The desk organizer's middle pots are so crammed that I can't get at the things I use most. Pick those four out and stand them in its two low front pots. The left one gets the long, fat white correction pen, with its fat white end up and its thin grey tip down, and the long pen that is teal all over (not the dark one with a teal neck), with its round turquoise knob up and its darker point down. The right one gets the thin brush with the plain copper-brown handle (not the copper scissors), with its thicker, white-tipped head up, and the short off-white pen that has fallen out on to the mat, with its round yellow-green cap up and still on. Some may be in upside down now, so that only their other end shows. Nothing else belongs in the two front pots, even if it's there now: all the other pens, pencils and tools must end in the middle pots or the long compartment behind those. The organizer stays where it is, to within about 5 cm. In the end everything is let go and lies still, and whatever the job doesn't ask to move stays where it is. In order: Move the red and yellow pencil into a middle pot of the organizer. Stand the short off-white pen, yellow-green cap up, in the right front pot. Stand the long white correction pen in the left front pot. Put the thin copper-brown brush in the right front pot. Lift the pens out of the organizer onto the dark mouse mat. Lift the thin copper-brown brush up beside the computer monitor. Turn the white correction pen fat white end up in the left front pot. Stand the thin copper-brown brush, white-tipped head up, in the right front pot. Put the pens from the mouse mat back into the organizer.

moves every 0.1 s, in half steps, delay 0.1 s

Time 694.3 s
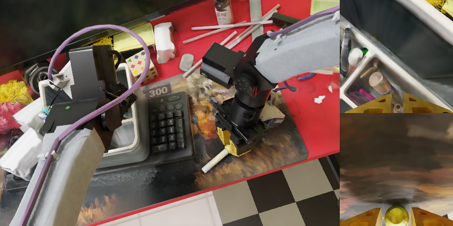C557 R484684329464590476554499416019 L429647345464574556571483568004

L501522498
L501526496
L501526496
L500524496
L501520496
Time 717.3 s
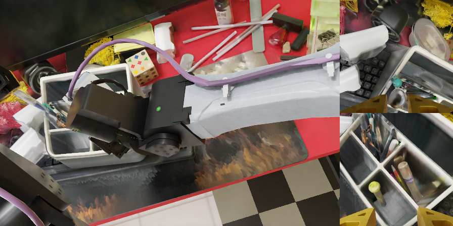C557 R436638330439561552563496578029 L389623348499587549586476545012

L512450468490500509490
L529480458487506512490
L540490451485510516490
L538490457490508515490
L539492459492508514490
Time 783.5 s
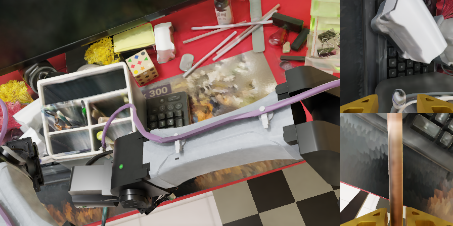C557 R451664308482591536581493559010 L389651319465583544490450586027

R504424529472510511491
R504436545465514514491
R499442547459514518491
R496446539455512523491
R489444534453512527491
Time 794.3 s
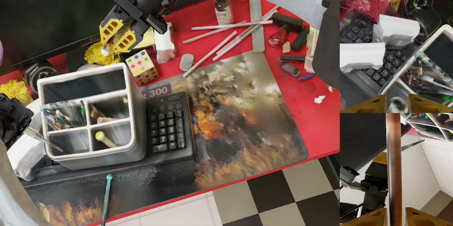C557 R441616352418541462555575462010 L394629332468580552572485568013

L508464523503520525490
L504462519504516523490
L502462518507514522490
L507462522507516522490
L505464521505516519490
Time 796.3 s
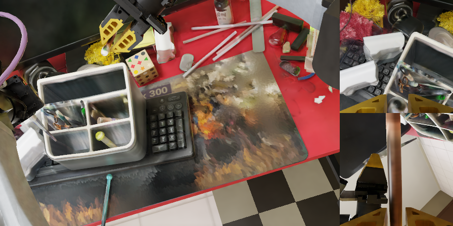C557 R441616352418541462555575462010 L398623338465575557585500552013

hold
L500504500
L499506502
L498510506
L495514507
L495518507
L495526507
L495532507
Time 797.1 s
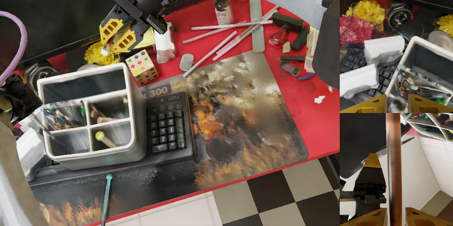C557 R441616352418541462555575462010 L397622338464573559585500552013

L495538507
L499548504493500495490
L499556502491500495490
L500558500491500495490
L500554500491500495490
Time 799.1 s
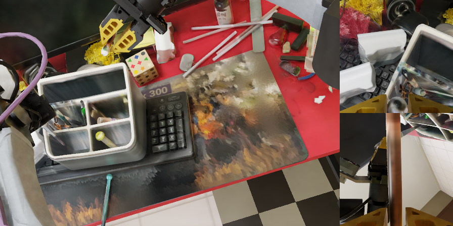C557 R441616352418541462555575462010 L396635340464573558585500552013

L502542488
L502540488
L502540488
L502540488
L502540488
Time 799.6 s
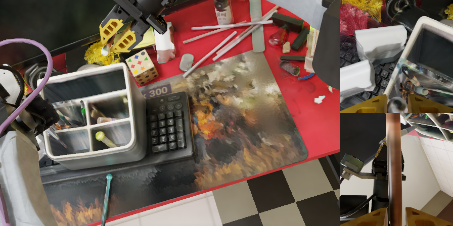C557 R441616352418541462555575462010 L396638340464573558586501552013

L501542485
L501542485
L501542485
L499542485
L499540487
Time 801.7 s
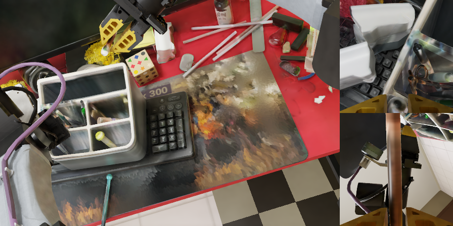C557 R441616352418541462555575462010 L396649336465575556585501553013

hold
hold
hold
hold
hold
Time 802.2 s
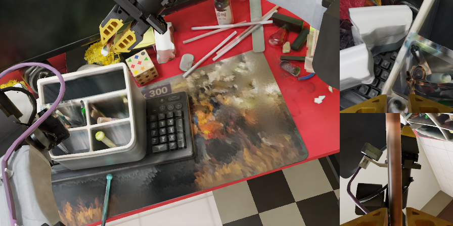C557 R441616352418541462555575462010 L396649337465574557586500552013

L500502500498498499514
L500502500498498499512
L500502500498498499510
hold
hold
hold
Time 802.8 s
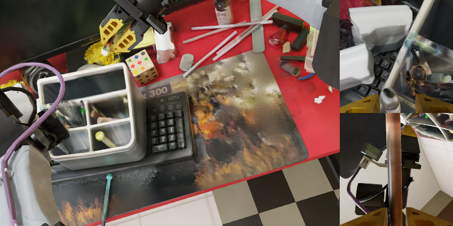C557 R441616352418541462555575462010 L396649337465574557586500552024

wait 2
L500496500
L499490502
L497474501
L497458501
L501436498500500500500
L509426493500502500500
L523428485501508503500
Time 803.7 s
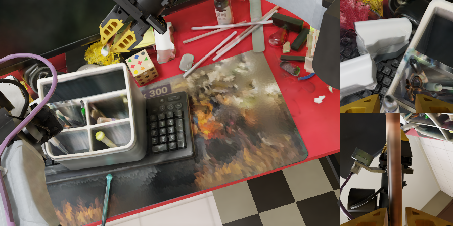C557 R441616352418541462555575462010 L395641338464572559586500552024

L534428479504516506500
L545438479508524514505
L553448486511534517505
L560460495513540522506
L564476501513546522500
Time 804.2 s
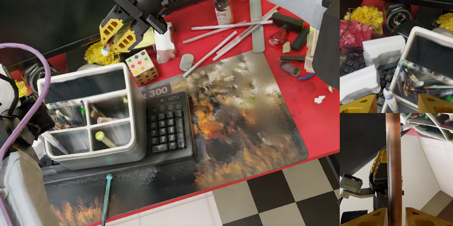C557 R441616352418541462555575462010 L400627335463563568590506544030

L566488506514548525505
L563480514519550529500
L564470518525552531505
L564462518526552532500
L564460518528554534506
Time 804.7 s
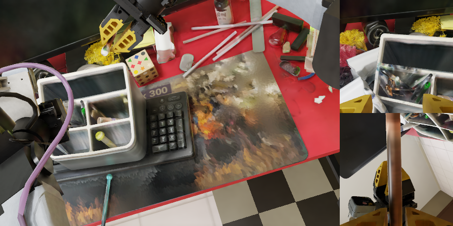C557 R441616352418541462555575462010 L410625334473552581596516522037

L564460518528554534500
L564462516528554534505
L565462514528552534500
L566462512529552535500
L567462511529552535500
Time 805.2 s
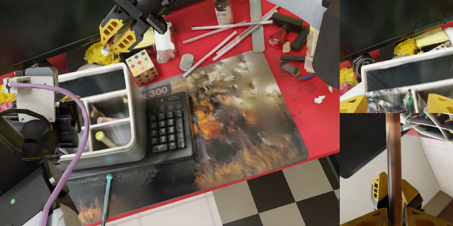C557 R441616352418541462555575462010 L420620335489536593595531499044

L567462509529552535505
L568462507529552535505
L569462505529552535500
L570464503528552534500
L555474502522540528500
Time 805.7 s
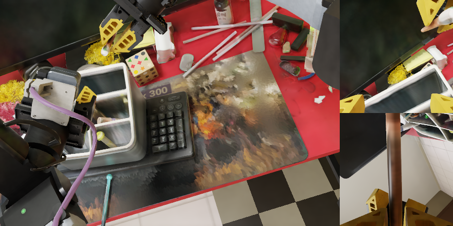C557 R441616352418541462555575462010 L429614336509521597585549481049

L551478500520538525500
L549482500517534522500
L548484499517534522500
L539488498514528518500
L535490498511524515500
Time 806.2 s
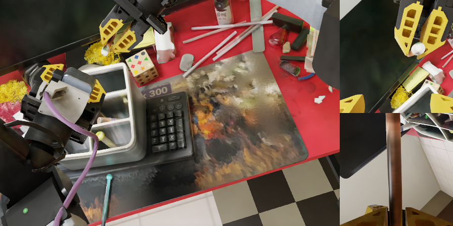C557 R441616352418541462555575462010 L435610336523513597574562474049

L533492498510524512500
L536494497510524512500
L531496497510522512500
L529498498508520512500
L526500499507520509500
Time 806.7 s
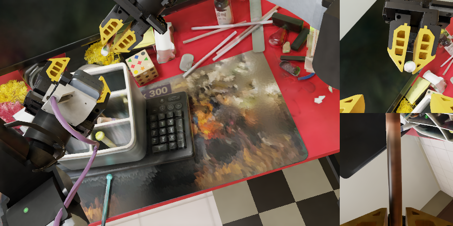C557 R441616352418541462555575462010 L439607336530509595567568472049

L522504500504516506500
L517506500502512505500
L515510501499510502500
L512512502499510502500
L510512502498508499500
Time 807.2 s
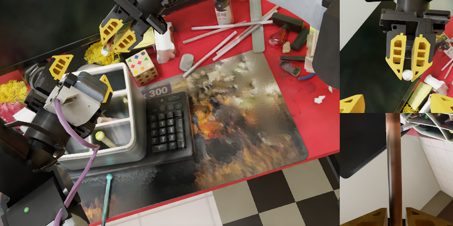C557 R441616352418541462555575462010 L441606336533508594564571471049

L510512502498508499500
L508512501498506499500
L506510502
L504504501
hold
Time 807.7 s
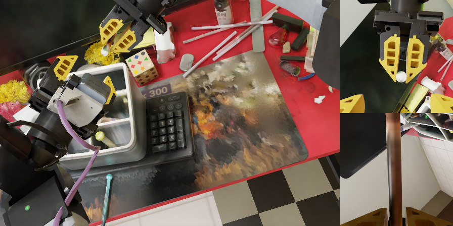C557 R441616352418541462555575462010 L442608336536509593564571469049

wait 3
L499502502
L500502506
L501506513
L502508518500502500500
L501512526
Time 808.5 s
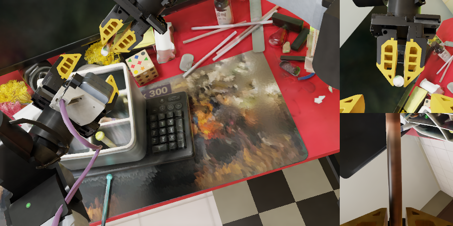C557 R441616352418541462555575462010 L443608337539508592562571467049

L499510532501498498500
L499508536
L495504536503492499500
L491500529503490497500
L490498526503490497500
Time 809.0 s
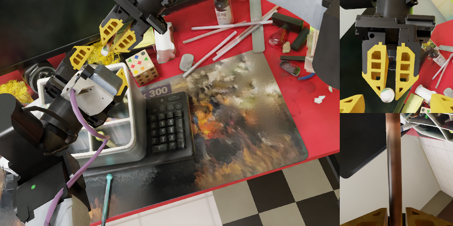C557 R441616352418541462555575462010 L446611343544509589561571463049

L490496522503490497500
L491496522501490496500
L489496517501490498500
L489496517499488497500
L489496517501488498500
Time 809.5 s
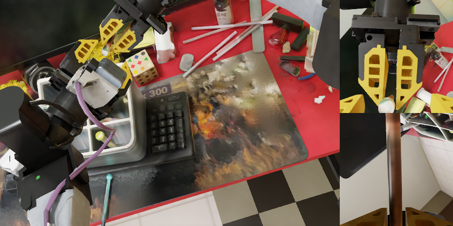C557 R441616352418541462555575462010 L447612345544508589561571464049

L491494518501490498500
L489492517501490498500
L487492512501488496500
L486488508501490496500
L484488507501490496500
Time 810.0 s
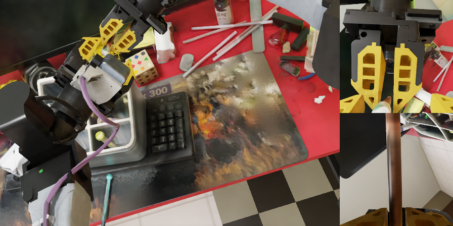C557 R441616352418541462555575462010 L447613348544509589561570463049

L487488506501490498500
L487490506501490498500
L488490504501492498500
L492490503501494498460
L496490500503496499460
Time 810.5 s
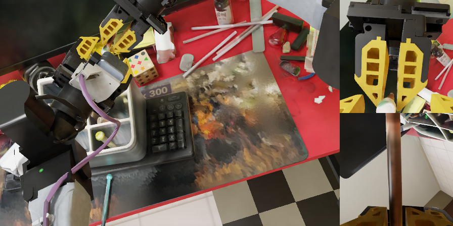C557 R441616352418541462555575462010 L446613348541509591563569465029

L497490501502498501471
R499496502 L503496497500502500488
R499496502 L503496497500504500489
R497496501 L503496497500502500489
R497496501 L503496497
L503496497
L503496499
R499496502 L501496498
L501496498
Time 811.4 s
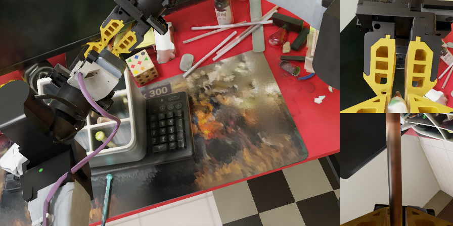C557 R442616352418542461556574462010 L445613349539508592564569467012

L503496499
L501496498
L501496498
L503496499
hold
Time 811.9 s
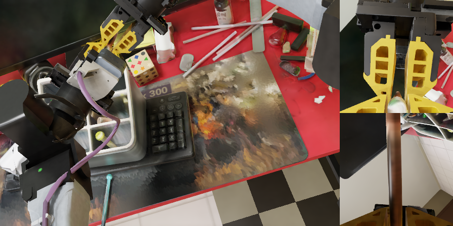C557 R442616352418542461556574461010 L445612349539509592564569466012

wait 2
R499498502504500501514
R499498502504500501514
R499498502504500501512
hold
L499508502
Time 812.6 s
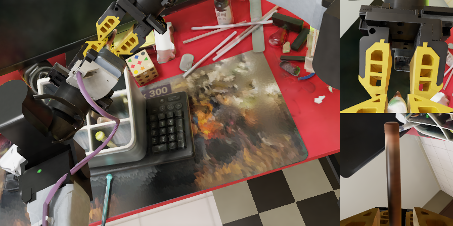C557 R441615352417541461555575462022 L446611348539508592564570467012

L499508502
L499508502
L499508502
R508498501 L499508502
R514494503 L499508502
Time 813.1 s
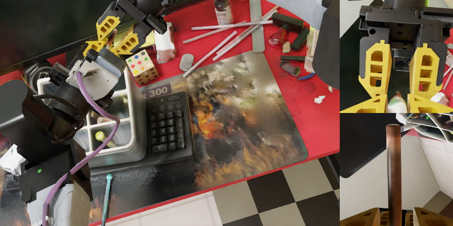C557 R441616352417541462555575463022 L446611348539508592564570467012

R528488511501500498500 L499508502
R543484516503500499500 L499508502
R553484523510498502500 L497508501496500499490
R559486520516496504500 L496508499492498499490
R555484513527492508500 L495512496484496498490
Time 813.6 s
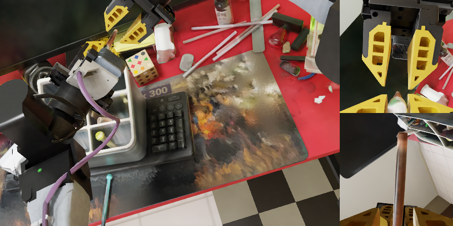C557 R447614358416543466553578468022 L446612349539508592564570467012

R548482503536488512500 L492514493475492497490
R541492499543486512500 L486516491467488496490
R536508501545488511500 L482518487460484498490
R529516507542490508500 L479528483452480497490
R525514514541492509500 L475536482446478496490
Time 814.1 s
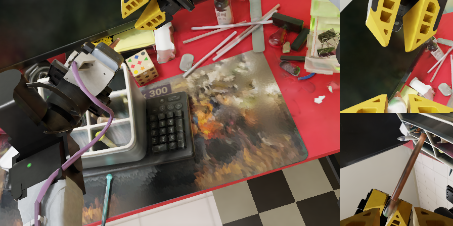C557 R454612359415544470548587492022 L445612347537522590567561458012

R516506515535494509500 L474546479442478495490
R513506511527496508500 L474552477439478496490
R508502507517496506500 L477556476438478495490
R505504504509498504500 L478554472438478495490
R506504502 L480550469438480495490
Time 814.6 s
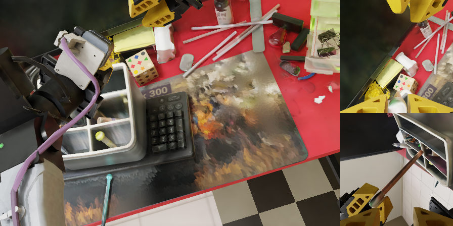C557 R456612361414544474544590508022 L441616346528547583575544450012

R506504502 L479548466439480496490
R506506500 L480542462441480497490
R504504500 L483544461439480496490
L483544459438478493490
L483540459440478494490
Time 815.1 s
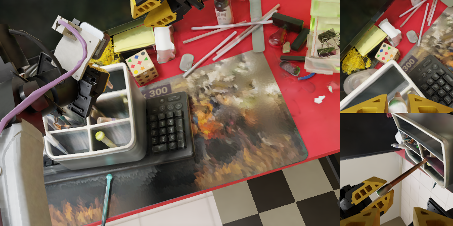C557 R457613361414544475544590508022 L438621345523570567581525447012

L487532461453482495490
L489530462456486496490
L491526462458486497490
L491522467458486497490
L491522467458486497490
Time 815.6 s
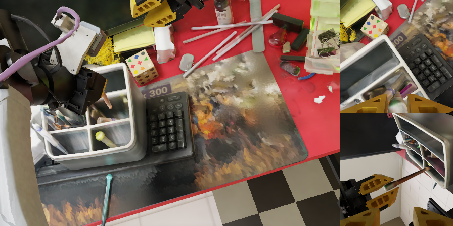C557 R457612361414544475543590509022 L435624342520583552586510450012

L493522463458488497490
L493520463465490497490
L495518464468490499490
L498512467477492500490
L498508471481494499490
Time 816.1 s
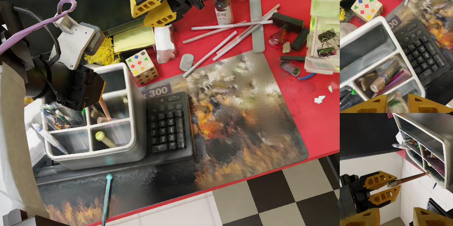C557 R457612361414544475543590509022 L434627341520589540588502453012

L499506476485496501490
L500506478487498499490
L500506478487498499490
L501504481489498500490
L499504487493500502490
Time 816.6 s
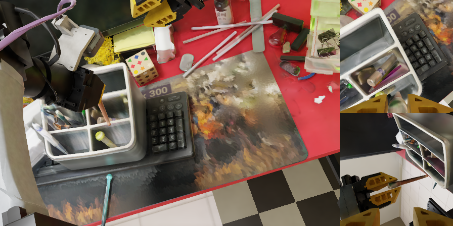C557 R457612361414544475543590509022 L434627339519591537589500454012

L499502491
L500502496
hold
hold
hold
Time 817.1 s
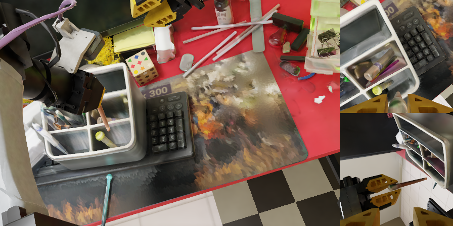C557 R457612361414544475543590509022 L434627338519592535589499455012

hold
L501502503
L501504503
L503510503
L505516504
L505518504
L505522504
L503524508
L503522510
L500520511
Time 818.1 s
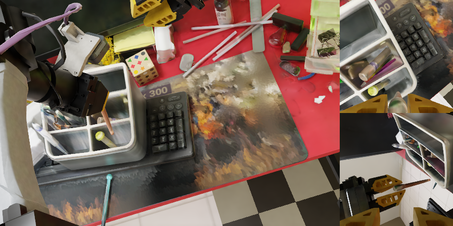C557 R457612361414544475543590509022 L435631337520593532588497453012

L498520510506498500490
L498518510506498500490
L499518508506498500490
L499516508508498501490
L499516508508498501490
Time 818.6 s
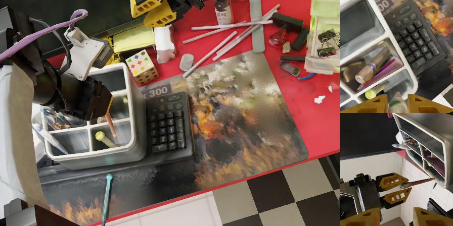C557 R457612361414544475543590509022 L435634337520593531588496453012

L499514508508498501490
L499512508510498502490
L499510508510498502490
L500512506510498502490
L499512508510498502490
